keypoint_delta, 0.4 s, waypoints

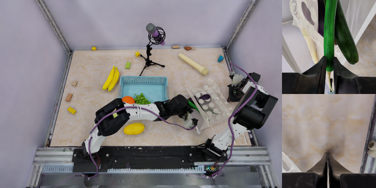R 508 947 475, -2 91 41, 100 1 1, 0. L 226 872 427, 74 57 37, -46 82 -35, 13. Camera 964, -3 87 48, 100 3 0

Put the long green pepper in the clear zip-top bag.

R499500499501501500501500500 L508504506510486502498506493
